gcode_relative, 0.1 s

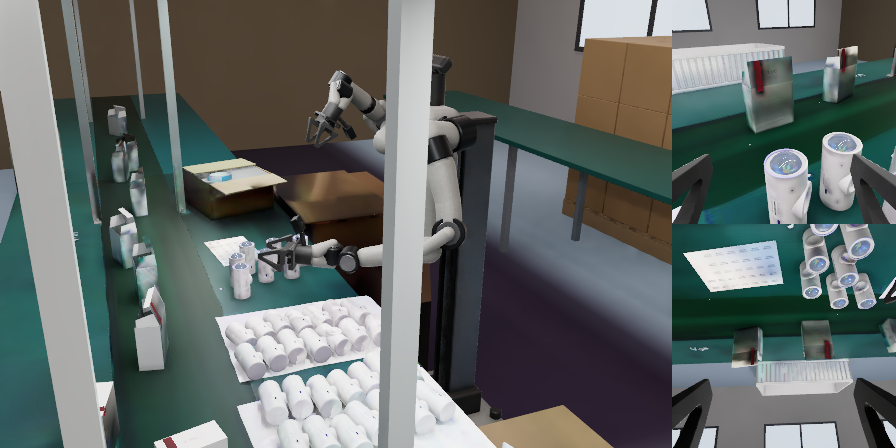R 281 -248 385, 58 2 -81, 0 100 3, 89. L 516 35 151, 87 -49 4, -49 -87 -3, 88. Camera 905 1708 853, -32 -88 -34, -94 34 0

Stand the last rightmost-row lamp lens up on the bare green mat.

T2 G91 G1 X0.2 Y1.8 Z-2.9 A0.1 B0.1 C0.2 S90.0
